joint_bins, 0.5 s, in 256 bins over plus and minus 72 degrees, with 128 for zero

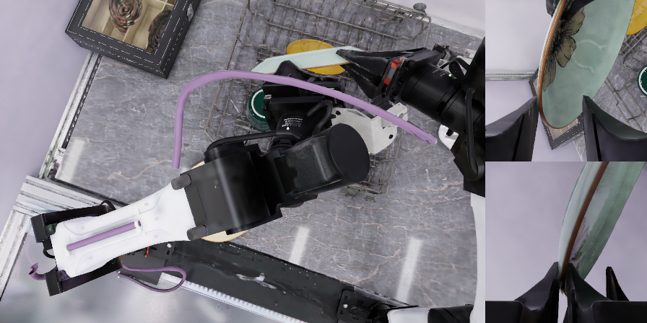R joints 25 106 123 -50 -30 104, 391 8 396, 44 77 -47, -66 -8 -75, 5. L joints -53 96 117 -57 -44 32, 338 72 392, 90 -5 -43, -40 -50 -77, 36. Camera 149 86 878, 11 4 -99, 32 -95 0

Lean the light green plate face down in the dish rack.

127 127 122 138 144 127 0 139 98 99 116 165 104 108
